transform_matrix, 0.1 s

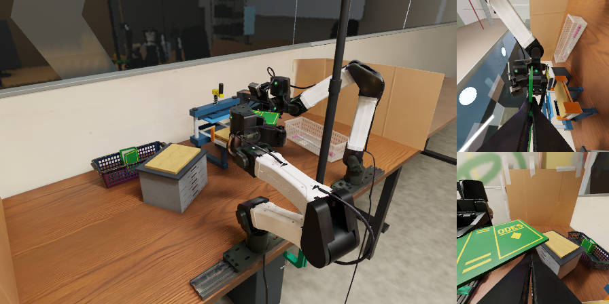R 281 62 294, -1 100 -2, 100 1 -3, 0. L 167 84 309, 42 -91 1, 1 -1 -100, 3. Camera -414 679 646, 69 -55 -47, -62 -78 -1
right matrix: 0.028 1.000 -0.010 0.281 0.018 0.010 1.000 0.062 0.999 -0.029 -0.018 0.294; gripper: 0.000
left matrix: -0.905 0.010 0.425 0.167 -0.425 -0.011 -0.905 0.084 -0.005 -1.000 0.015 0.309; gripper: 0.003

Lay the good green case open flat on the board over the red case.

right matrix: 0.015 1.000 -0.010 0.280 0.010 0.010 1.000 0.062 1.000 -0.015 -0.009 0.299
left matrix: -0.904 -0.021 0.427 0.168 -0.427 -0.009 -0.904 0.084 0.023 -1.000 -0.001 0.305; gripper: 0.000
